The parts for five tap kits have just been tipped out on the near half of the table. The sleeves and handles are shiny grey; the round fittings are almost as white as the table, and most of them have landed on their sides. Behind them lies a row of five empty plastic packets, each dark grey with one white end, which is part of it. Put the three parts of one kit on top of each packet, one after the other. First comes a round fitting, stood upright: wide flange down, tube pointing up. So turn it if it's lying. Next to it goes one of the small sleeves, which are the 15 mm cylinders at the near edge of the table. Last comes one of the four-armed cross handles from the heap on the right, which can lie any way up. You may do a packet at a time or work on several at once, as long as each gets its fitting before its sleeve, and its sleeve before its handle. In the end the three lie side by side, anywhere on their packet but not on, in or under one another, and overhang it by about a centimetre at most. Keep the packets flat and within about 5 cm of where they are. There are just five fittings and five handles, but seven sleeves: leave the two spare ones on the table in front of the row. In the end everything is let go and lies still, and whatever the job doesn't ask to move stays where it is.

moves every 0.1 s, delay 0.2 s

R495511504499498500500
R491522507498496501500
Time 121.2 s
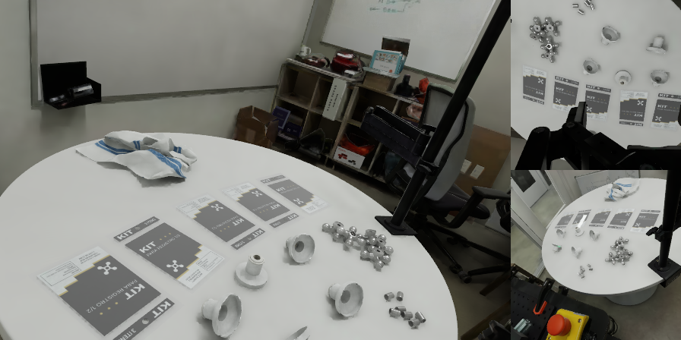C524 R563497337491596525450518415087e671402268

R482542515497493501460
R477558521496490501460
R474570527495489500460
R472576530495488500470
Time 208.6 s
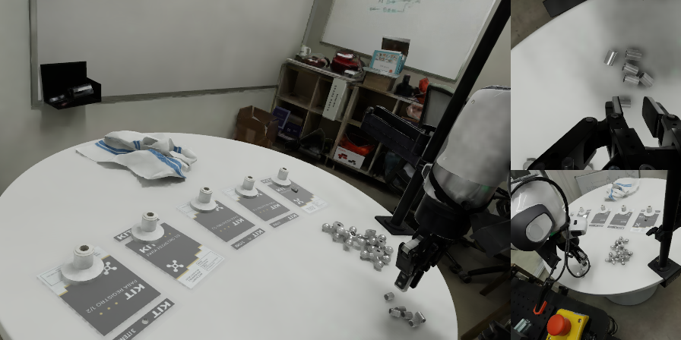C524 R590590366501600498416500446027e609423343

R493505510
R496504506
R498503503
hold
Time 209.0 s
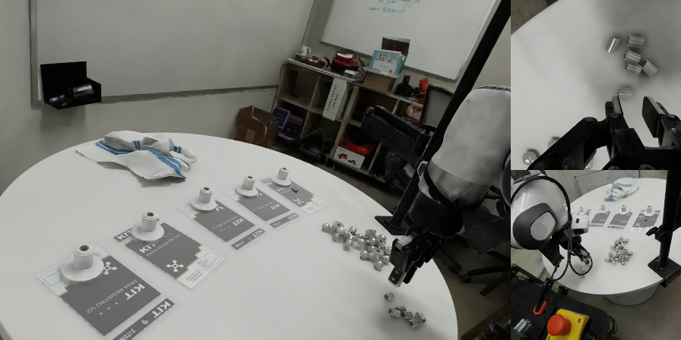C524 R588591369500600500416500446027e608424343

hold
hold
R501498499
R501498499
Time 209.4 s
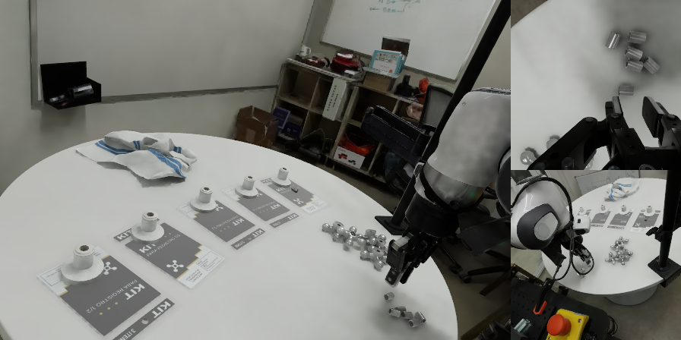C524 R587592369500600500416500446027e607426344

R501498499
R501498499
R501498499
R501498499
R501498499
R500504500
R499509501
R499510501
R499514501
R499516502
R498517503
R498516503
R498515502
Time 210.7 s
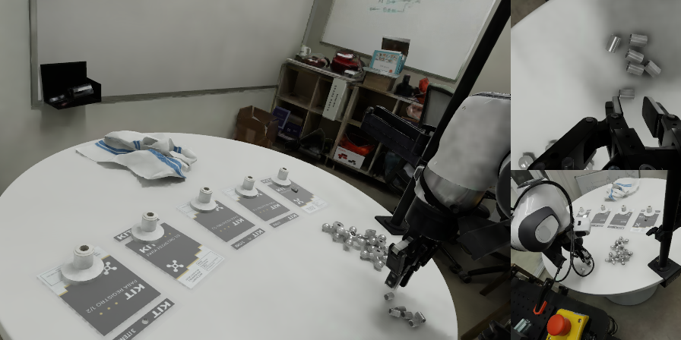C524 R588594369500600500416500446027e606427345

R498515502
R498513501
R498512501
R498510502
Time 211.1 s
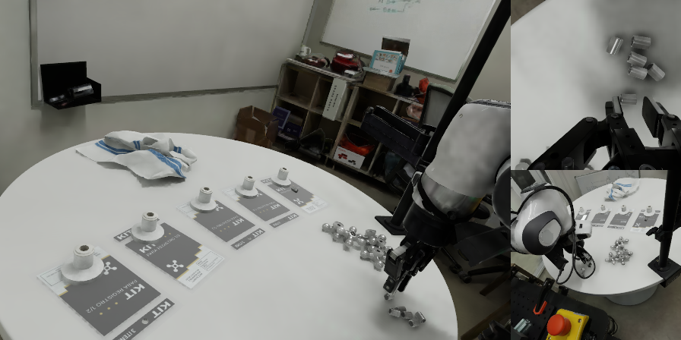C524 R588597368500600500416500446027e605429346

R499509502
R499508503
R498507503
R498506503
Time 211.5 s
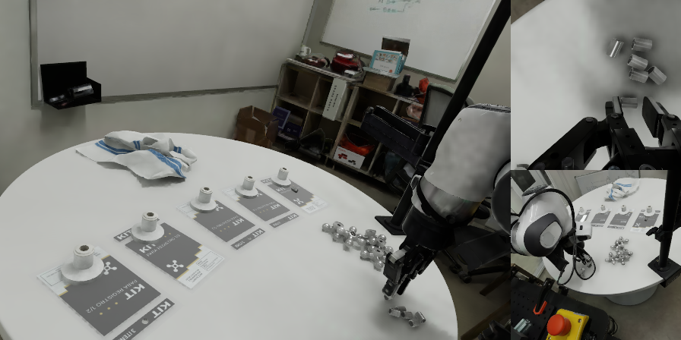C524 R588598368500600500416500446027e604431347

R498506502
R498506502
R498506502
R498505502
R499503501
hold
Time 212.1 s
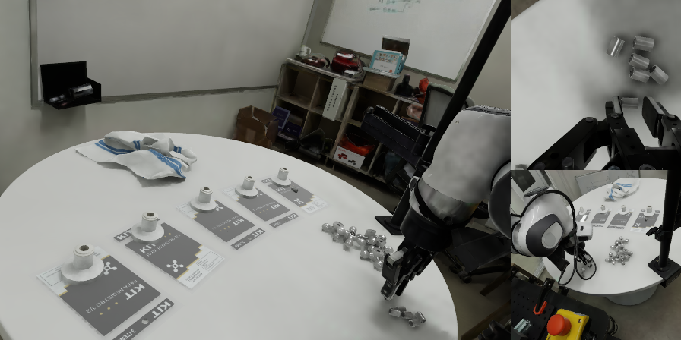C524 R588599369500600500416500445027e603432347

hold
hold
hold
hold
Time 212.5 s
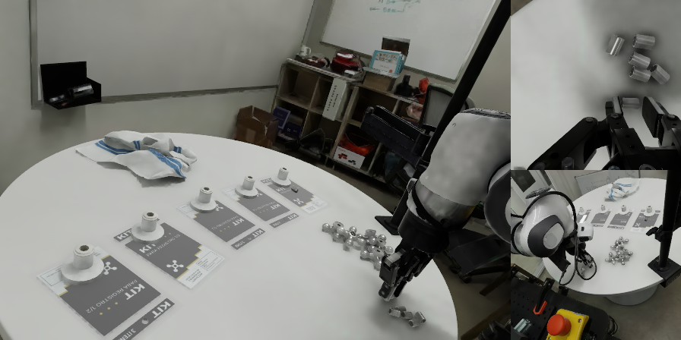C524 R587600369500600500416500446027e603433347

hold
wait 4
R501498499500500500472
R501498500500500500472
R501498499500500500475
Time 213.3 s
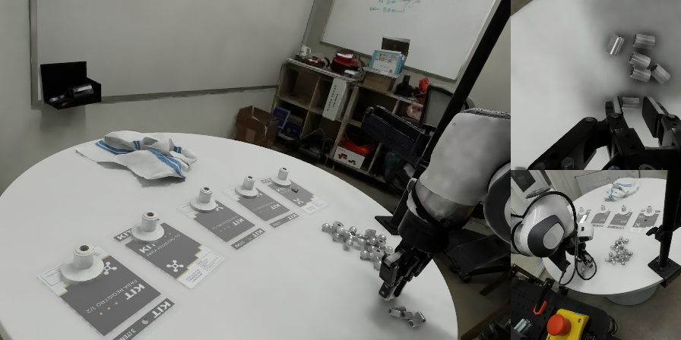C524 R587600369500600500416500446025e603433347

R501498499500499500485
R500498499500499500486
R501498499500499500486
R501498499500500500486
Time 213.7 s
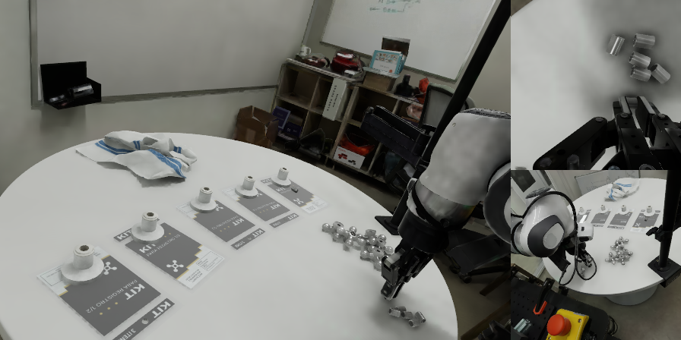C524 R587600369500600500416500446014e603432347

hold
hold
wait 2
R499486502
R498473503
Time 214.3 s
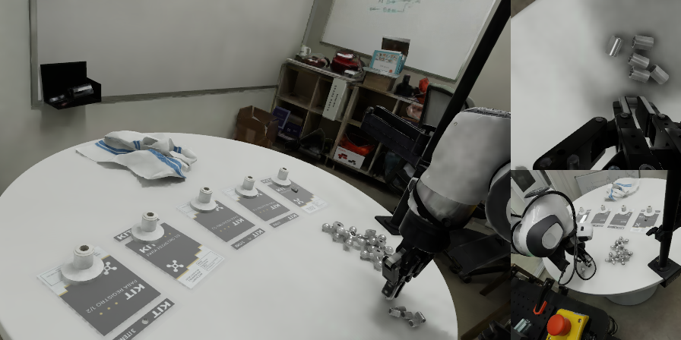C524 R588599369500600500416500446014e603431346

R482465519500496500490
R467461533499494499490
R452468548498491499490
R443478560498490499490
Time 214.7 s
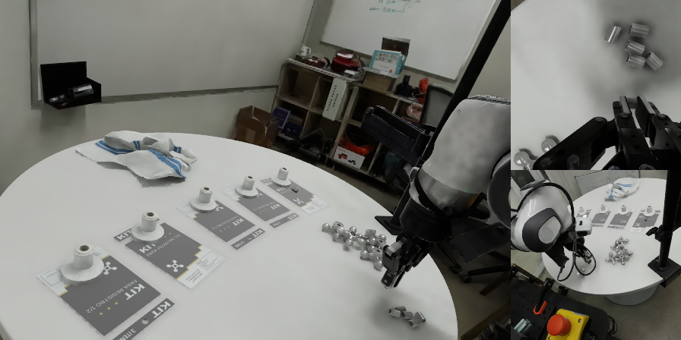C524 R583592372499600502417500444014e606427345

R440490566498490499490
R438500567498490499490
R436508566497490499490
R434514566497490499490
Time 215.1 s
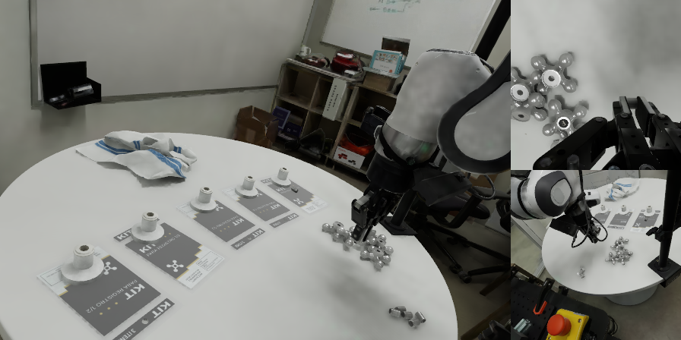C524 R567583389499600503424501435014e610425345

R433518566497491499490
R433519568497491499490
R434520568497491499490
R436521568497491500490
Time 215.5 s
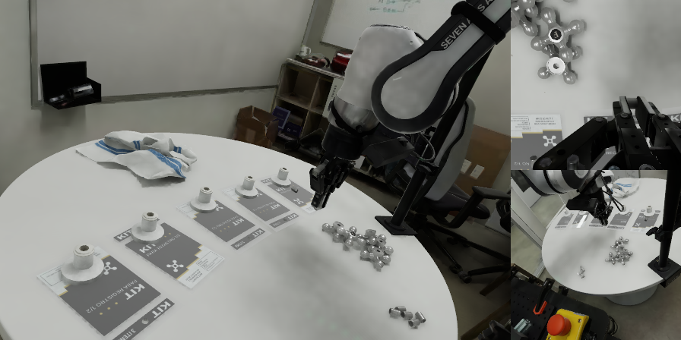C524 R548581406500600503432502427014e607434350

R447532558497493500490
R457542548498495500490
R473549532498498500490
R484551520
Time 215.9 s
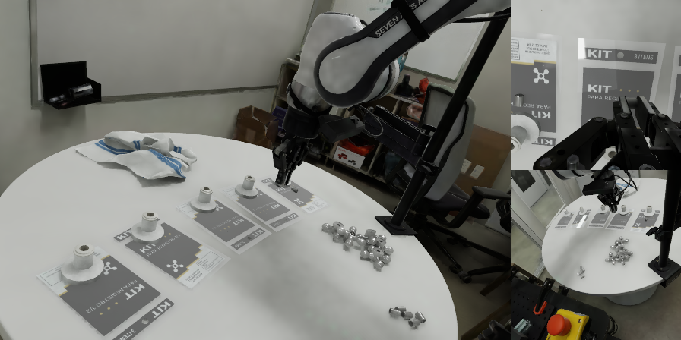C524 R532583422500600502439501420014e602448355

R492544513
R497535510498502499490
R499524508
R501516507
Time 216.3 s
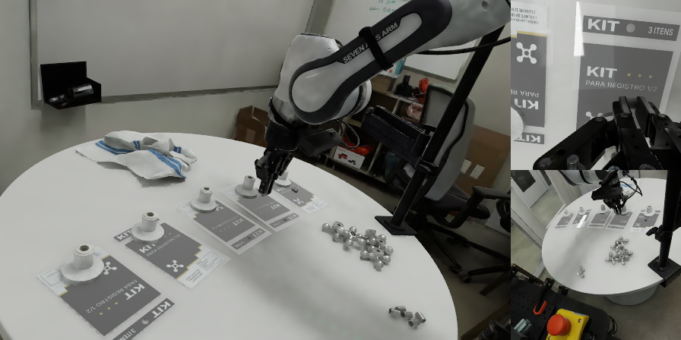C524 R527594425499600501441500419014e599461357

R502511506498502498490
R502509504498502498490
R503509504
R501509503
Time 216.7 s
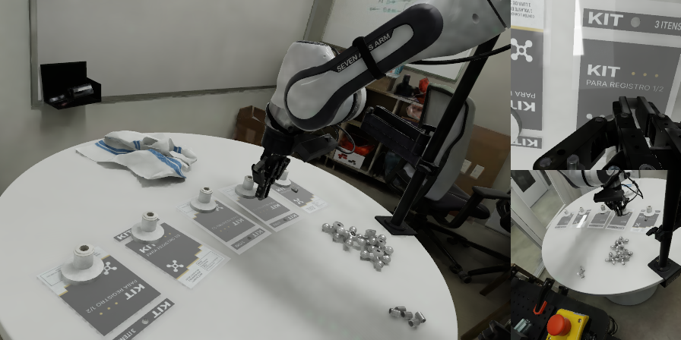C524 R527596426499600501440500420014e598465358

R500507503
R499504502
R499500502
R500498501
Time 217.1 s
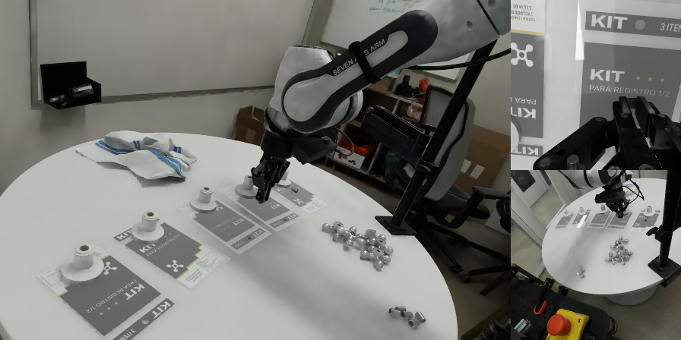C524 R528599427500600500440500420014e598467358

R500497500
R501498499
R502499499
R502499499
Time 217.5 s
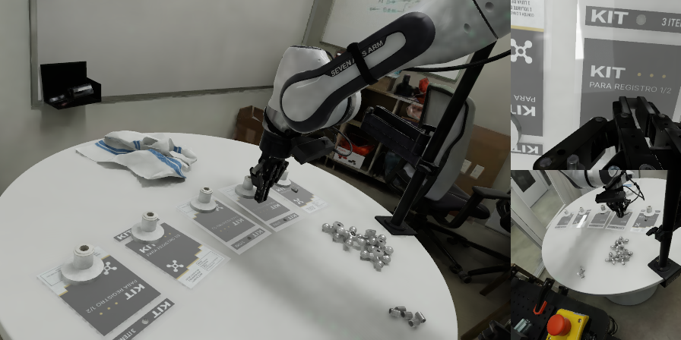C524 R527599427500600500440500420014e598468358

R502499499
R502499499
R502499498
R501499498
R501499498
R501499498500500500514
R502499499500500500511
R502499499500500500511
R501498500
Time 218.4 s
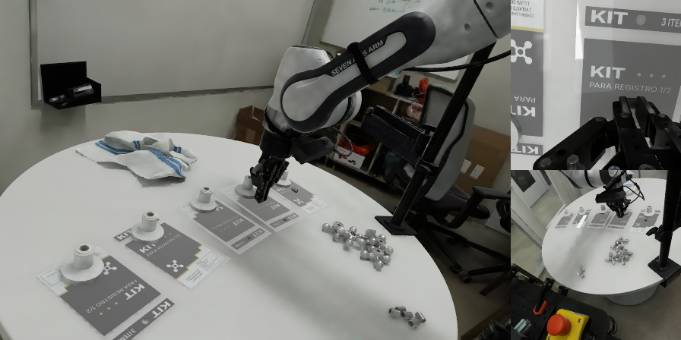C524 R527599427500600500439500421021e598468358

R501498500
R500498500
hold
hold
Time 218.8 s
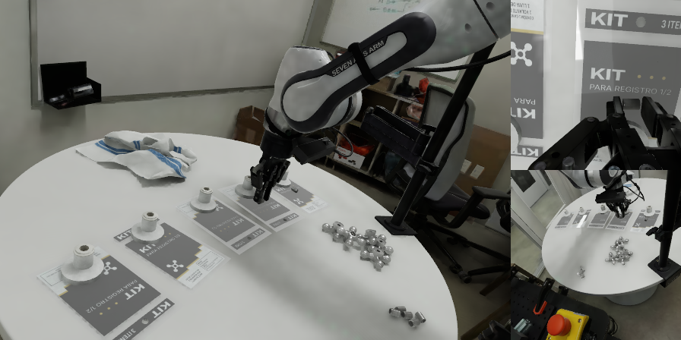C524 R528599427500600499439499421025e598468358

hold
hold
hold
R500488500
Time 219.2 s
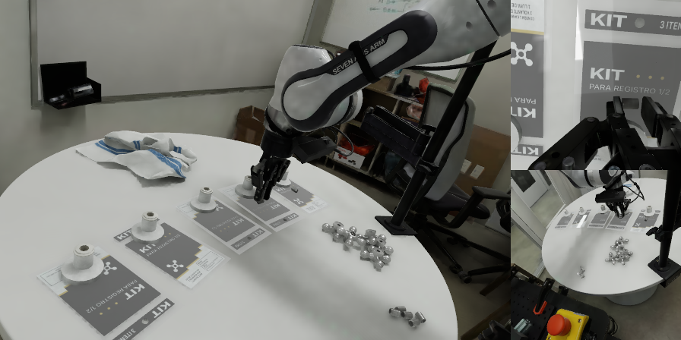C524 R528598427500600499439499421025e599466358

R501474500
R510464488501512500500
R520459476500524500500
R532467461500535500500
R540477452500542500500
R547486447500547500500
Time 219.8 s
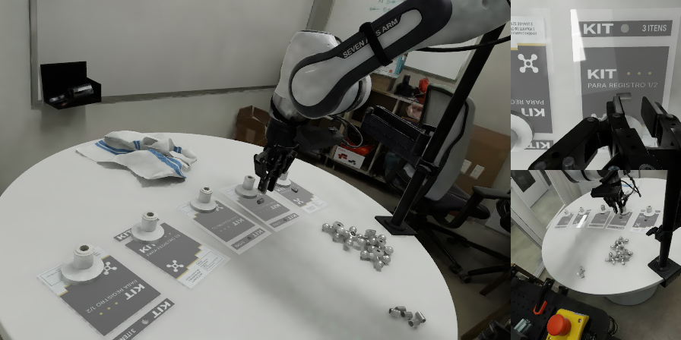C524 R530589423500600500426500433025e600456357

R549491446500549499500
R547492446501551499500
R545491447501551499500
R543491449502551500500
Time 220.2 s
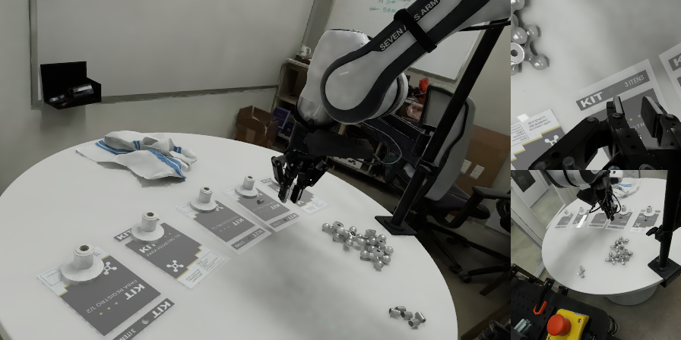C524 R543587408500600498403500475025e602441351

R542490450502552500500
R541490452503552500500
R540491453503552500500
R539491454503552500500
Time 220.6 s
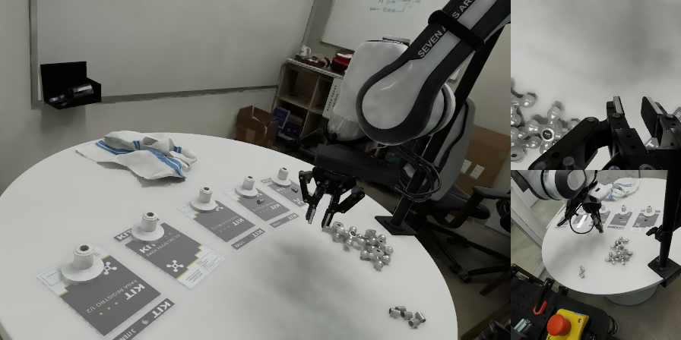C524 R556587392501600498404501527025e601430344

R539492454503552500500
R539493456503552500500
R539494457503552500500
R538497458503552500500
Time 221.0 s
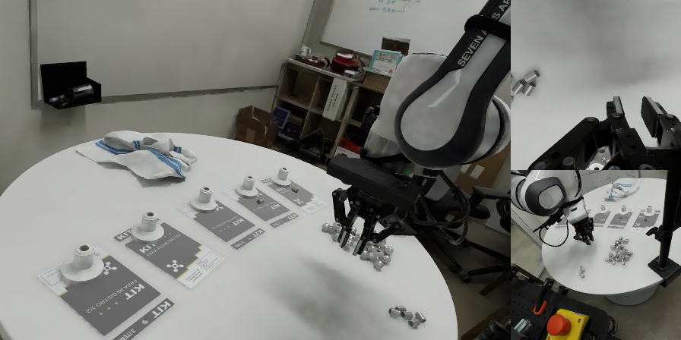C524 R570587375501600497431503572025e600424337

R536500459503552501500
R526507468503542501500
R517514478503532501500
R507512494503520501500
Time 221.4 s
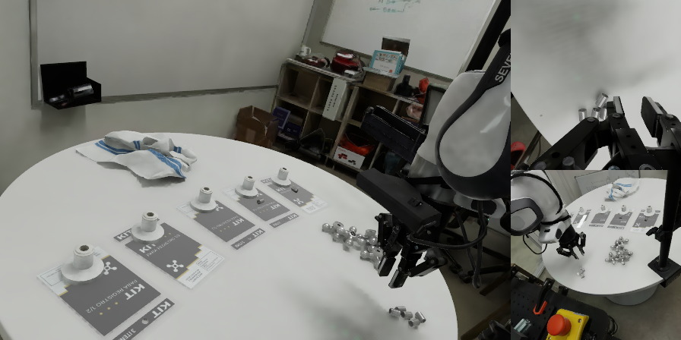C524 R583589360501600498475502597025e601421335

R499510504502511502500
R493508510502506502500
R491506512502504502500
R490505512502503501500
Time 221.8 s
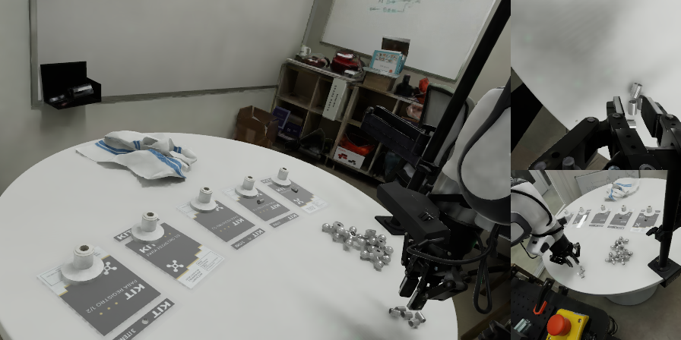C524 R587590356501600498489502599025e602422337

R489505511502502501500
R490505510
R492505508
R495504505
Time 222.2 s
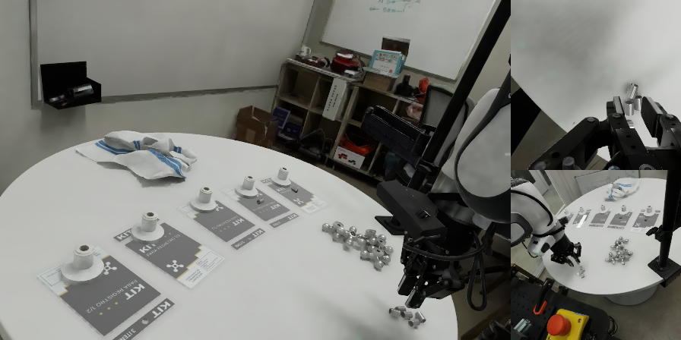C524 R586590357500600499492501600025e602423338

R498503502
hold
hold
R502498500
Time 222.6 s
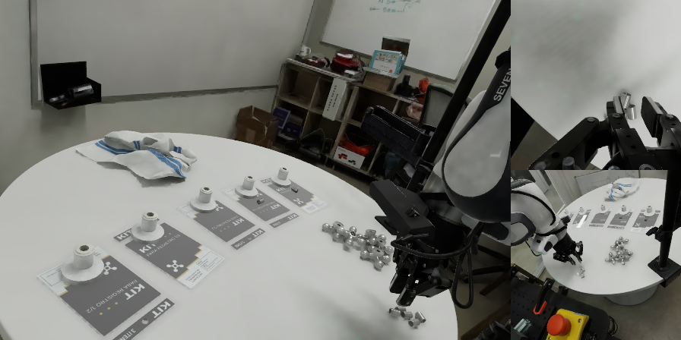C524 R584592358500600500493500600025e601425338

R503498501
R503498501
R503498501
R503498501
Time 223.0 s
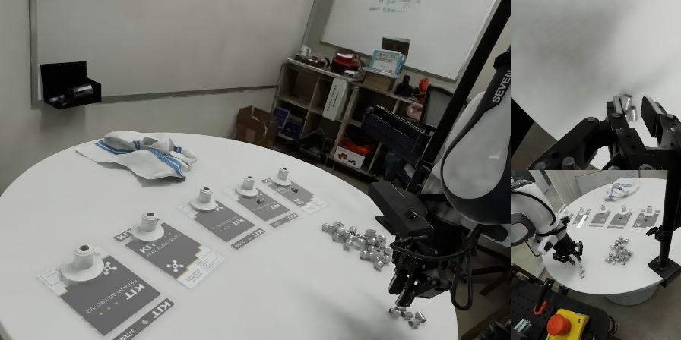C524 R584592358500600500492500600025e601425338

R502498501
R501498500
R501498499
R500498499
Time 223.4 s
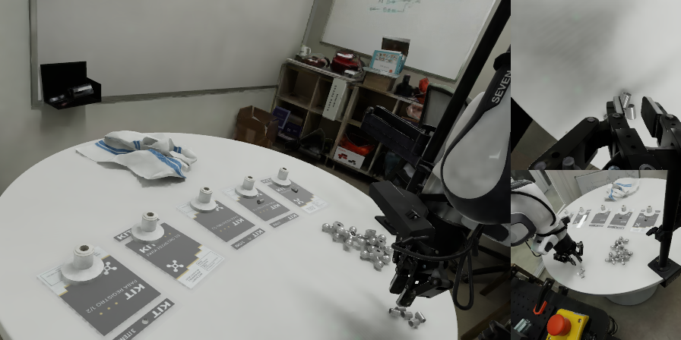C524 R585592359500600500492500600025e600425338

R500498499
R499504500
R498509502
R498510502
R498514502
R498517502
R497519502
R497518502
R497518501
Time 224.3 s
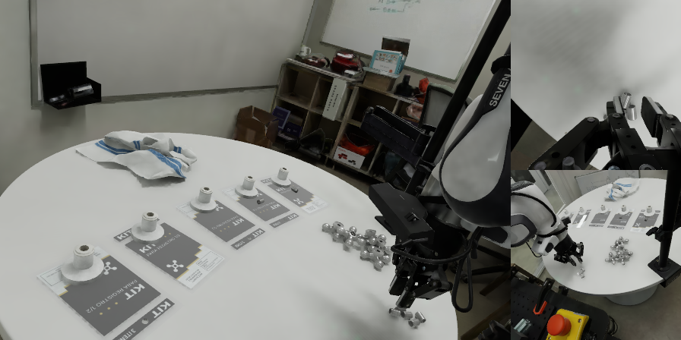C524 R585594359501600500492500600025e600426339

R498517501
R498515500
R497514500
R496512500
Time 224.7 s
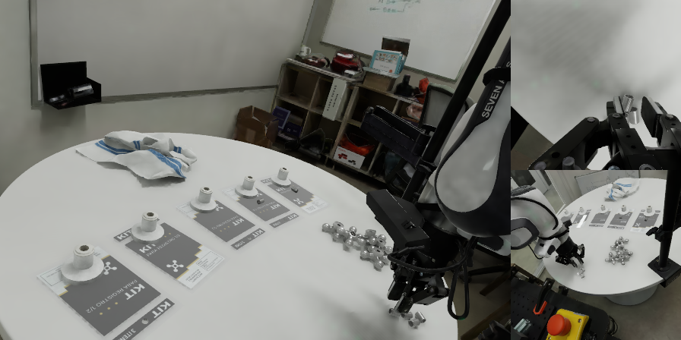C524 R586596359501600501491500600025e599429340

R496511500
R496510500
R495509500
R495509500
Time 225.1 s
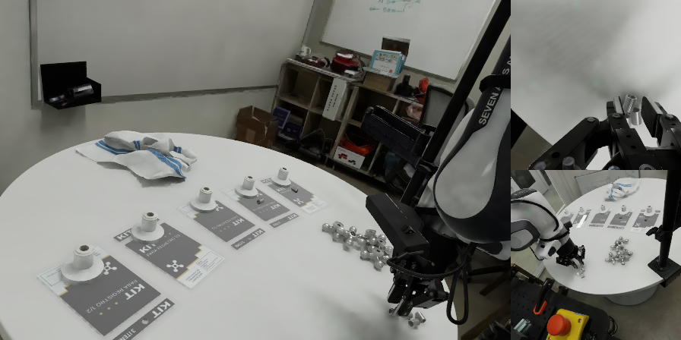C524 R586597358502600501491499600025e598430341

R495508500
R495508500
R496507500
R497506501
